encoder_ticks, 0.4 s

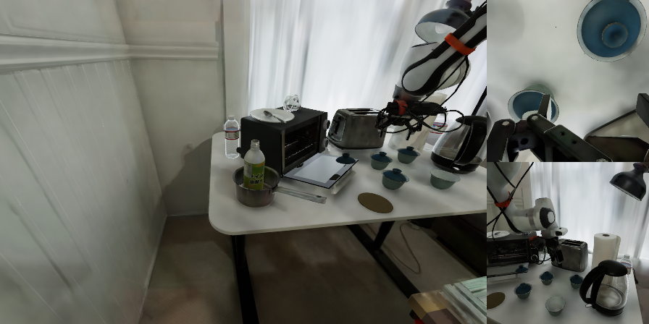R joints 2 18 -7 -124 -14 147 47, 579 -65 125, 6 -16 -98, 64 76 -9, 83. Camera -75 690 433, 86 -16 -48, -17 -98 1
2070,2249,1974,631,1893,3722,2586,83

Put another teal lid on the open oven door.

1971,2284,1945,608,1916,3872,2514,84
